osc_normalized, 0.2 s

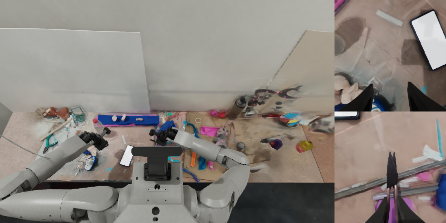R 482 40 79, 12 46 -88, 96 -29 -2, 13. L 422 393 169, 25 -22 -94, -66 -75 0, 42. Camera -93 -32 1436, 52 0 -85, 2 -100 1

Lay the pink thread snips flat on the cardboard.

[-0.043, -0.184, 0.002, -0.004, 0.003, -0.173, 0.84, 0.000, 0.000, 0.000, 0.000, 0.000, 0.000, 0.03]
